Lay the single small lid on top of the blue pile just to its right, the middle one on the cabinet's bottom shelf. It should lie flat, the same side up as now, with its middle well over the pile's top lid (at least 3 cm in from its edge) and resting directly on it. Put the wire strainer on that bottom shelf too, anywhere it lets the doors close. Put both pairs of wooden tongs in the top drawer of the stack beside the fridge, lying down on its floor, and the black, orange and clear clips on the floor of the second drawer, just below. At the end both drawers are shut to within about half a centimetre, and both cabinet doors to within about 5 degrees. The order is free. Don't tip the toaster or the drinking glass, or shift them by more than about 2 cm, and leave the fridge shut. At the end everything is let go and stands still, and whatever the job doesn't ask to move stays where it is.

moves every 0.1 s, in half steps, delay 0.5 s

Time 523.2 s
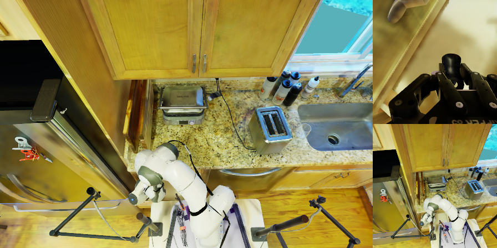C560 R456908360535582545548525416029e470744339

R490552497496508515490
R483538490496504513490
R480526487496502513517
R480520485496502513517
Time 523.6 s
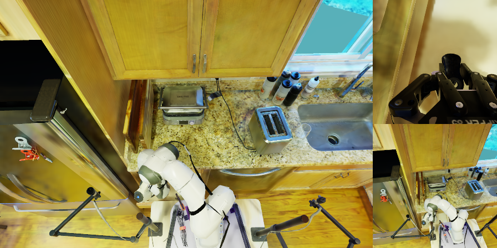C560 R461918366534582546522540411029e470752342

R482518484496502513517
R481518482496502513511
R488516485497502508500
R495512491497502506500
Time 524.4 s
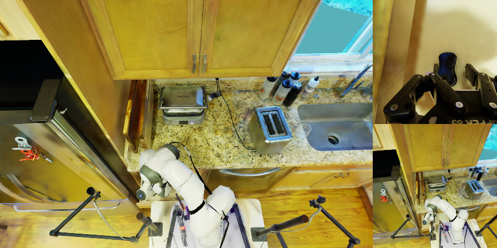C560 R461924367531584544516541410046e470758345

R499508490
R499508490
R499508490
R499508490
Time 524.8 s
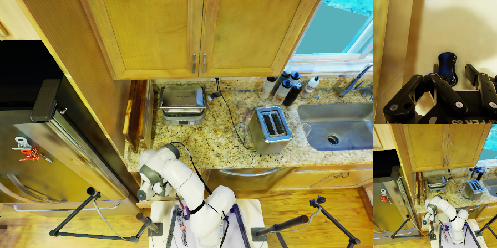C560 R460924367530585544515542410047e470758345

R499508490
R499508490
R499508490
R499508490
R499508490
R499508490
R489480477
R481454464
R467436464500482488500
R460418471504464473500
R457410492511444458500
R454408504515430448500
R458400502511432450500
R461392497508436453500
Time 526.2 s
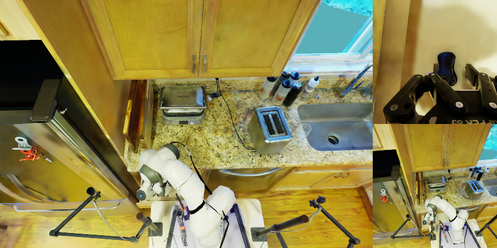C560 R458924365529586543515540410047e470757344

R472368484494454471500
R480346472482470484500
R490318457466488501500
R499300444451500513500
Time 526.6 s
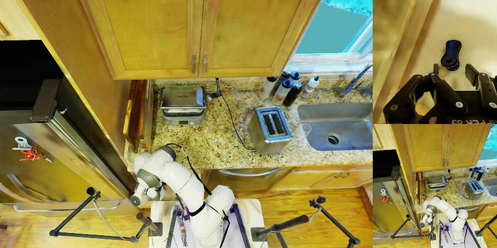C560 R449916363527581552544538419047e467752339

R511286446452512520500
R524280452457520526500
R541274474475534527500
R553272489489544526500
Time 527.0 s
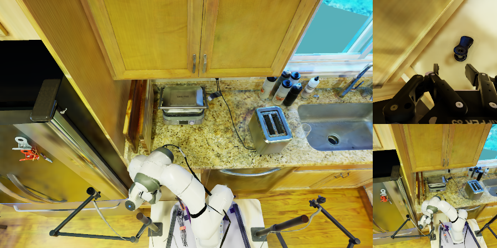C560 R440904360522580555565530430047e468742334

R564266508503556524500
R569264519513564522500
R576264526519570524500
R581266530521572523500
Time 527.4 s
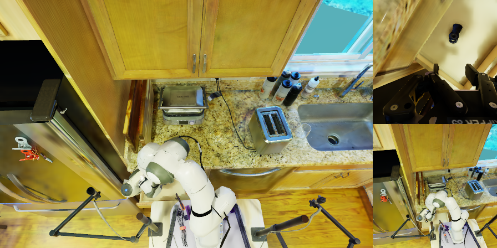C560 R435878354512594532554520419047e485718333

R585270529523574521500
R589274529521574519500
R584280523519576520500
R579284520517578522500
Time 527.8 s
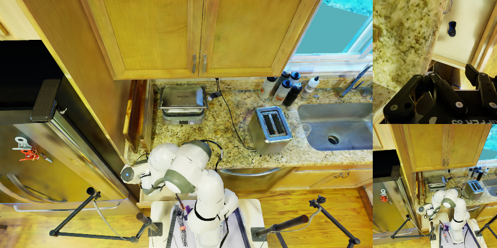C560 R436846357505596527522525406047e505698317

R570290513515578524500
R562294508514576526500
R540300485514562528500
R523308463514548530500
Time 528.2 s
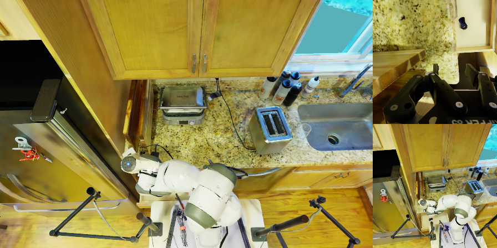C560 R441812366501594535480535408047e523690289

R498318426518530530500
R483324399524516529500
R470330379526506529500
R464334368528500529500
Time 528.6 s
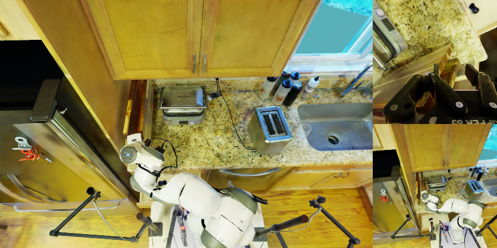C560 R447779373502589545443538428047e535693269

R464338368528498527500
R465340372528498527500
R464344378528498527500
R462346382526498527500
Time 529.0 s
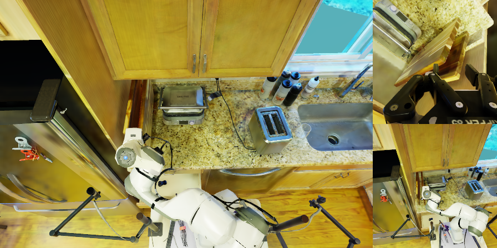C560 R443748368492581558426534442047e542699256

R447358390524500525500
R434368402524502525500
R405398420519510524500
R381420437515514522500
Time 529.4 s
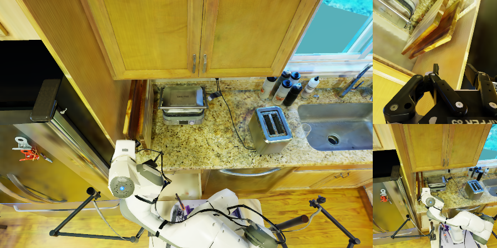C560 R433715349475562574421531447047e549707244

R356440451511518523500
R339450459507518521500
R331452462505518524500
R331450462503518524500
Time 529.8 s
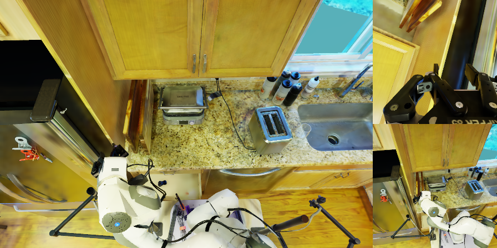C560 R425694334465547581418525449047e548711239

R335450457503520524500
R339452455503522522500
R363462458500520518500
R388472464498518512500
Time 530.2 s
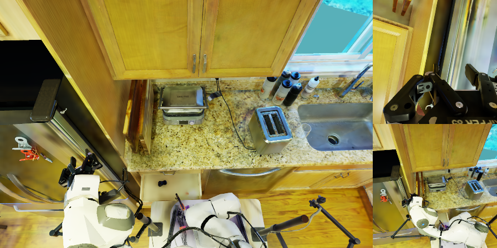C560 R405682325464534587411517457047e531712236

R434490476495512505500
R467504482492508499500
R490518485489506495500
R498530486487504494500
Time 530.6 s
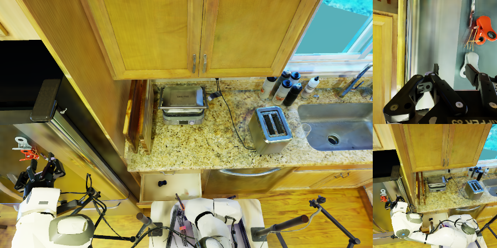C560 R379673319466523591407505464047e508713240

R498538488487504494500
R497540492487502492500
R498534498491502493500
R498522502495502493500
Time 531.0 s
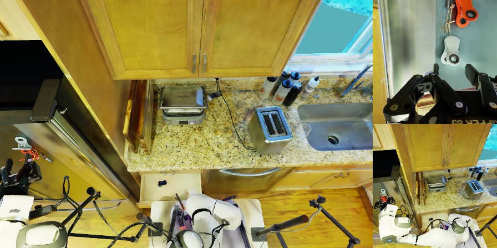C560 R368667317469518593405499469047e493715246

R501512504497502494500
R502504502
hold
hold
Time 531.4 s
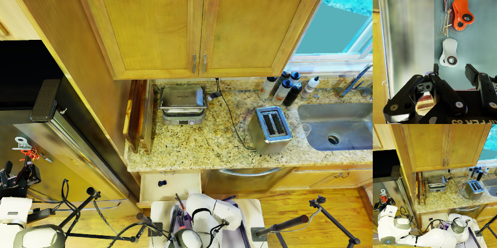C560 R368669315470521593405498469047e492715246

hold
hold
R493506523501500508500
R484514545500500516500
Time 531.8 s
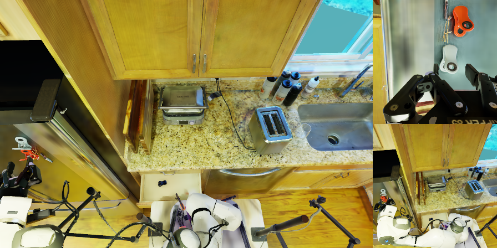C560 R368671316471524593404499470047e491716247

R476518562500500518500
R473518570503500520500
R474516566502500518500
R475516556504500514500
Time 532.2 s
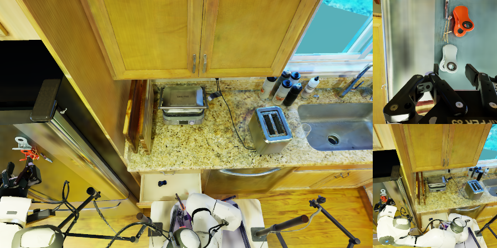C560 R368671315471524593405500470047e491716247

R478514545504500512500
R479514537503498510500
R484510528503500508500
R486508516503498508500
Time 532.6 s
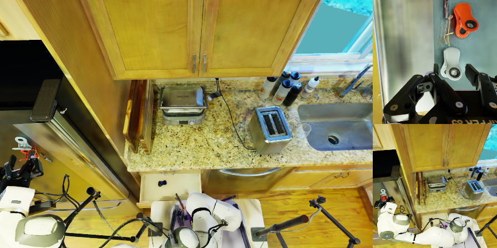C560 R366673323470524592405496471047e490716248

R489506506503498508460
R488504502503498508460
R490504501503498508460
R492504503503500508465
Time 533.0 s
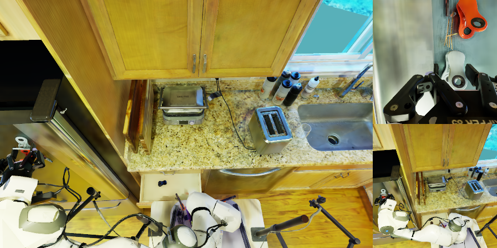C560 R364674330470523593405494471047e488716250

R495504509501494508468
R497504508503488506468
R503504508500474502468
R509504509500464500490
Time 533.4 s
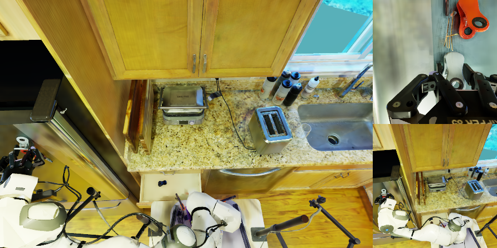C560 R363675331470523593405494470034e487716250

R524506485498466498490
R537510461497472494490
R549518441495478491490
R552522424496482488490
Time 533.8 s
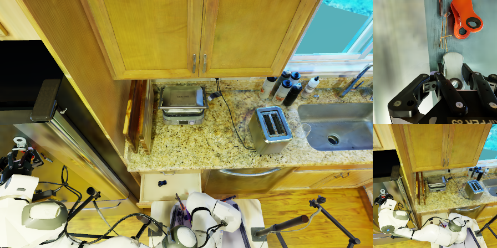C560 R361675331465521592406491467032e489716249

R574546436495486474490
R595564457493490465490
R619586482492494453490
R634600494488496443490
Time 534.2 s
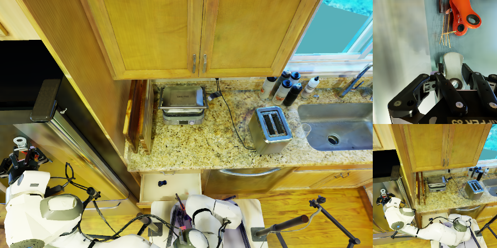C560 R363673329453519586412489454032e498713245

R641608497488496439490
R641612495488496437490
R640614493488496437490
R640612493490496437490
